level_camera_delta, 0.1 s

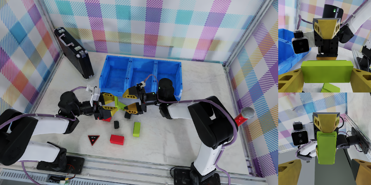R -44 633 382, -99 1 -17, 5 97 -25, 72. L -93 637 376, 99 -1 16, 15 -27 -95, 63. Camera 833, 2 82 57, 100 -2 0

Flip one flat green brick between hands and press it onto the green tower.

R485502500500500498501 L500500500500500500493
